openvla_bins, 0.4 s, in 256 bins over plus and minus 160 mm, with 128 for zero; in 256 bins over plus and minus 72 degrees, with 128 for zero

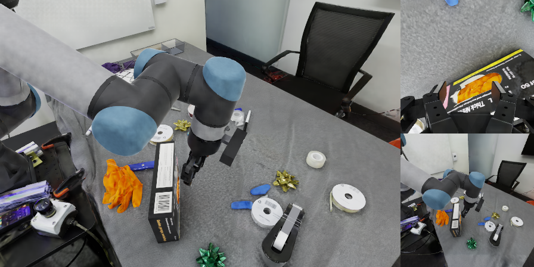R -15 98 593, -20 69 69, -43 57 -70, 61. Camera 601, -5 -74 -67

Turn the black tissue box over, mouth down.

83 133 128 120 184 162 255
